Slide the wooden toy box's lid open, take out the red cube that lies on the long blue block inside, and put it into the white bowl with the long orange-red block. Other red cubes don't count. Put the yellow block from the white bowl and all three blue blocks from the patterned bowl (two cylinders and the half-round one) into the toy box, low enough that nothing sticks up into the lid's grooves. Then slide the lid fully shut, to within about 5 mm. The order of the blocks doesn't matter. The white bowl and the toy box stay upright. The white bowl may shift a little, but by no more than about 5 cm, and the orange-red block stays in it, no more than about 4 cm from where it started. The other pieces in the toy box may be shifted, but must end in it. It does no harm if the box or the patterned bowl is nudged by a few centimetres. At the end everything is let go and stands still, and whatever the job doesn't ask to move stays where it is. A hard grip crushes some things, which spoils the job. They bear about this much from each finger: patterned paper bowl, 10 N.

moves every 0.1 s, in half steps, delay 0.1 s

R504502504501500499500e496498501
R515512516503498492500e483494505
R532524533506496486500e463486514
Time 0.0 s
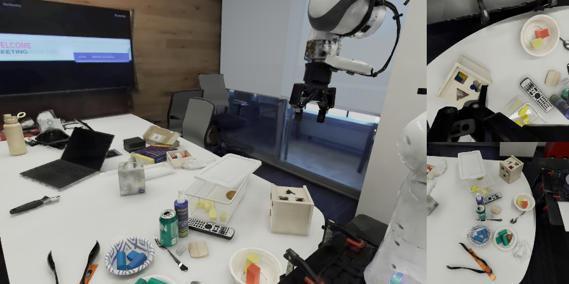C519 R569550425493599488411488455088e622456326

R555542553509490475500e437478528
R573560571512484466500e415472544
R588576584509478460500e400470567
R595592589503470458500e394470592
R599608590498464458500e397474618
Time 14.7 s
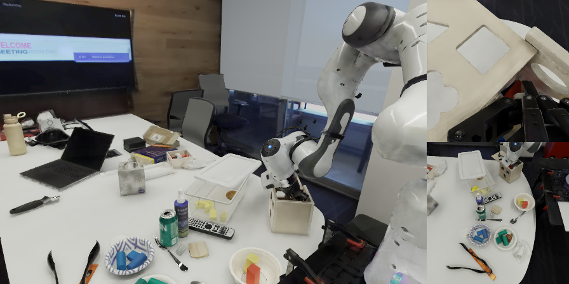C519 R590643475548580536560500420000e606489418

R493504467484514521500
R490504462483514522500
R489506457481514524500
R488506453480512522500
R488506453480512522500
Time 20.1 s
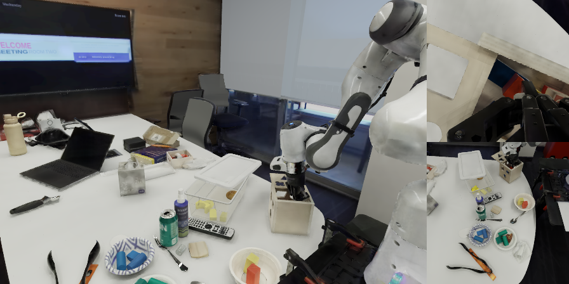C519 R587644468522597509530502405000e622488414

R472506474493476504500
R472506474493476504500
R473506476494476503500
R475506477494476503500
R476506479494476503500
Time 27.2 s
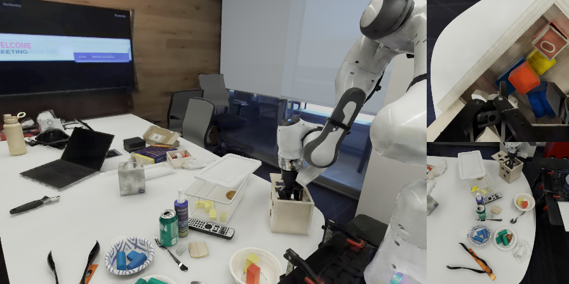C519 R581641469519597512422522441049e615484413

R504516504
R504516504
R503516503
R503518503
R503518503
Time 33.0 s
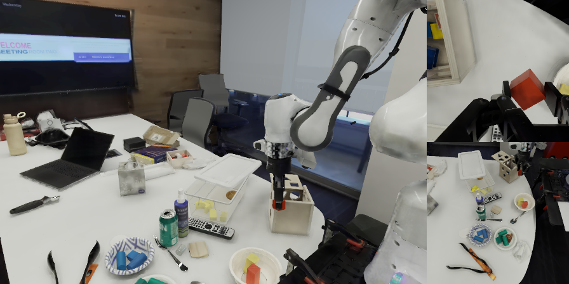C519 R555618427511599499479501402043e606461389

R443556359484464496490
R443562371487472496490
R446566379489478497490
R459554409492486497490
R468542436493490499490
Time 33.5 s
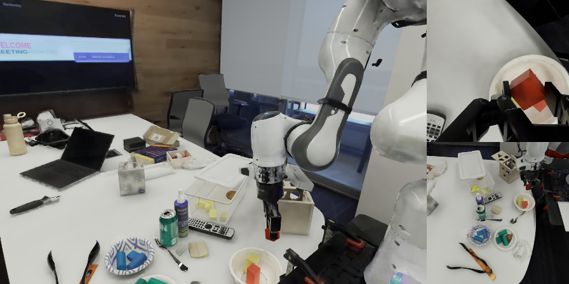C519 R544628399514599494501493400043e599467397

R478526471496494499490
R487514493
R493506504
R497504508
R499502507
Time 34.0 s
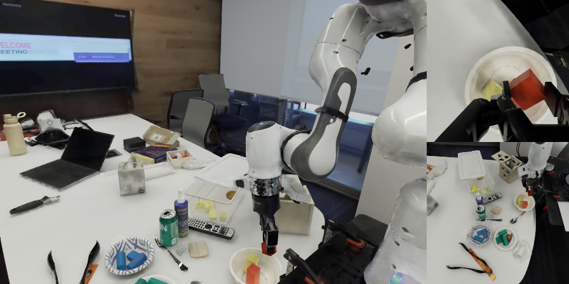C519 R542631395513599492502491400043e596470402

R499502504
hold
hold
hold
hold
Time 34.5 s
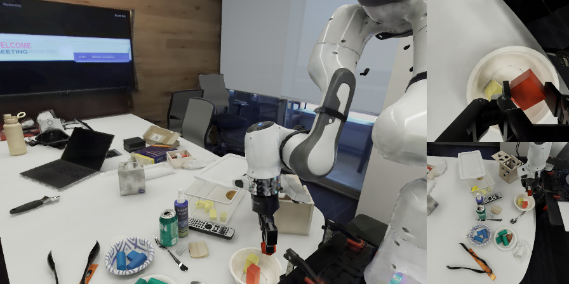C519 R541631396514599492503491400043e596471403

hold
hold
hold
R500518506497498508490
R498538513496498516490
R498558510494500517490
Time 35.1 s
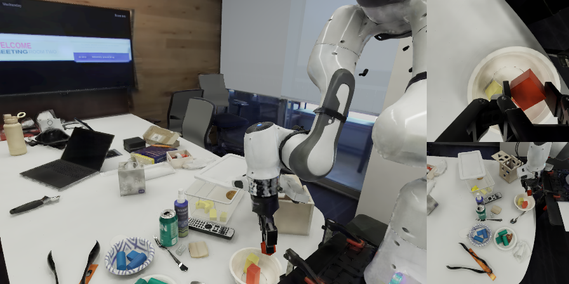C519 R542632397514599493505492400043e596472404

R497570503491502514490
R492576494491504511490
R485576490493504510490
R482564490494504508490
R483554489496504507490
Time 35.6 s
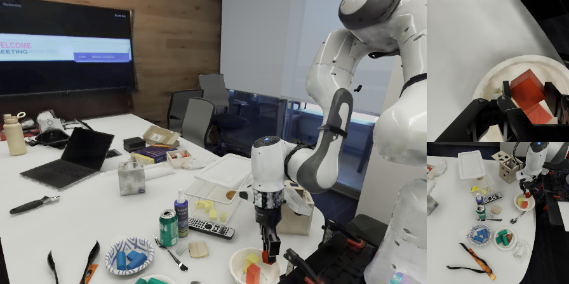C519 R544644399510599492506491401043e596482413

R486540491496504507490
R489532494496504507490
R492526494497504506490
R494524494497504506490
R494516494497504506490
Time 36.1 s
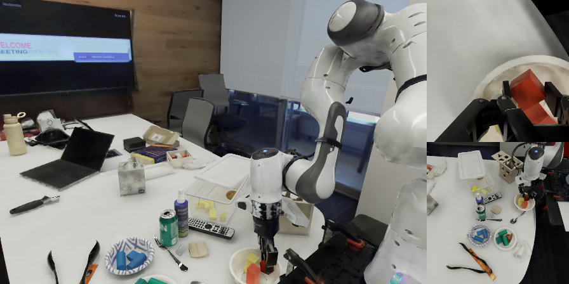C519 R543651398509599491506491401043e594490418

R494510494496504504490
R494504494496504504490
R496500496497502506490
R496498496497502506514
R496498496499502504508
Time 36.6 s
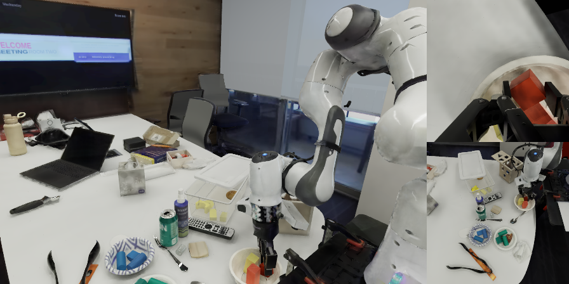C519 R542653398508599491506490401043e594492419

R496496496499502504508
R497496497
R499496499
R501496501
R503496503
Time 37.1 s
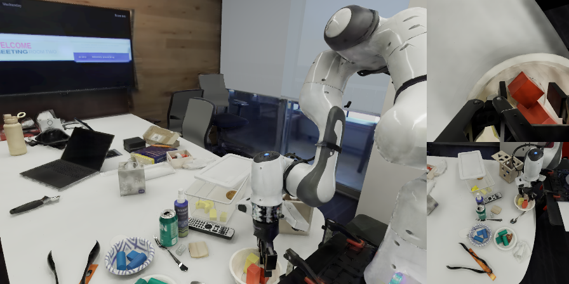C519 R542653397506599489505489401051e594492419

R503496503
R503496503
R501496501
R501496501
hold
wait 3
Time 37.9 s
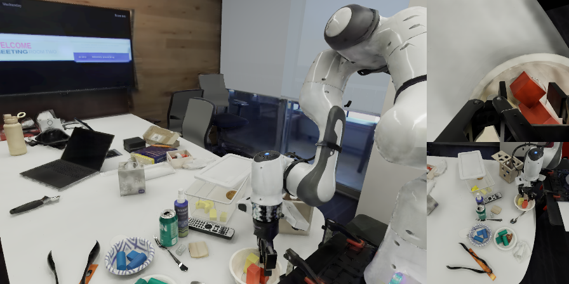C519 R542653397506599490505490401051e594491419

hold
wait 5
R500476500
R500452500
R499422501
R499400504
